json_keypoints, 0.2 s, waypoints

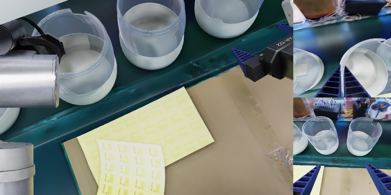R 439 -234 229, 80 9 -59, 11 -99 0, 103. L 618 157 191, 66 -9 -74, -14 -99 0, 7. Camera 219 96 774, 34 -15 -93, -41 -91 0
{"right": {"points": [342.5, -244.8, 299.5, 432.0, -172.4, 229.0, 445.8, -295.1, 228.7]}, "left": {"points": [537.9, 168.8, 280.0, 615.6, 144.2, 190.9, 619.5, 170.8, 191.0]}}

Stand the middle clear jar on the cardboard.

{"left": {"points": [527.6, 166.5, 281.7, 605.6, 144.1, 192.8, 608.8, 163.8, 192.9]}}
